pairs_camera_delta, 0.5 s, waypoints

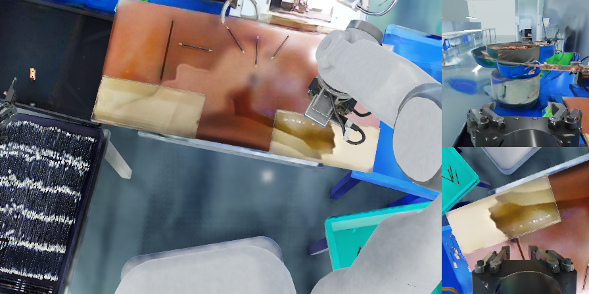R 216 -80 1128, 7 17 98, -86 -49 15, 28. L -439 -131 1050, 11 -86 50, 99 11 -2, 88. Camera 1136, 0 -25 -97

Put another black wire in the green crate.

R: position x=-90 y=-147 z=+59 rotation rx=+5.3 ry=+3.3 rz=+4.4 grip=+1
